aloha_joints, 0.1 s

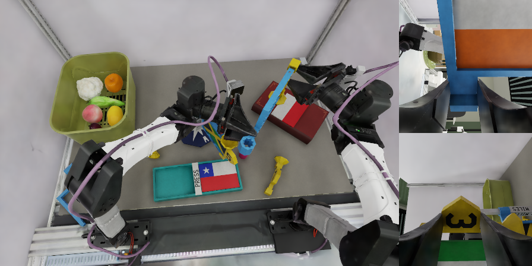R joints -16 63 49 15 -42 90, 361 -262 359, 89 45 -1, -1 1 -100, 54. L joints -43 106 77 27 70 -89, 202 -117 320, -40 -92 0, 1 -1 100, 38. Camera -33 32 816, 45 -3 -89, -7 -100 -1
[-0.758, 1.842, 1.352, 0.475, 1.221, -1.560, 0.43, -0.276, 1.106, 0.852, 0.260, -0.738, 1.575, 0.60]

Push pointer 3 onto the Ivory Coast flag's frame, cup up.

[-0.758, 1.842, 1.352, 0.475, 1.221, -1.560, 0.00, -0.275, 1.095, 0.846, 0.258, -0.737, 1.576, 0.15]
